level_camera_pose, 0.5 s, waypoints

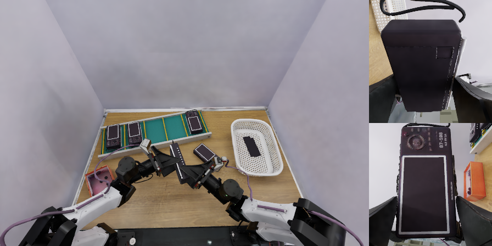R -6 656 279, -74 -12 67, -7 99 11, 86. L -39 650 311, 86 0 50, 6 -99 -10, 76. Camera 887, 0 78 62, 100 1 0
R499664320426488567493599511086 L490663328586500550506401490076

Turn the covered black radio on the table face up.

R498664320426488567493599511061 L490663328586500550506401490061
